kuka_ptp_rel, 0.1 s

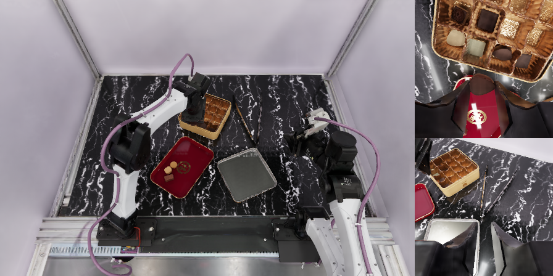R joints -1 32 37 -20 -25 -6, 248 -238 247, 88 41 -25, 43 -90 0, 22. L joints -32 119 101 -50 -11 -24, 401 82 99, 42 -3 -91, -10 -99 -2, 33. Camera -186 22 938, 52 0 -86, 1 -100 0

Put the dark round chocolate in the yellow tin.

R: GRIP(21.7)
L: PTP_REL {A1 0.07, A2 1.39, A3 1.60, A4 0.16, A5 0.79, A6 1.66}
L: GRIP(26.9)
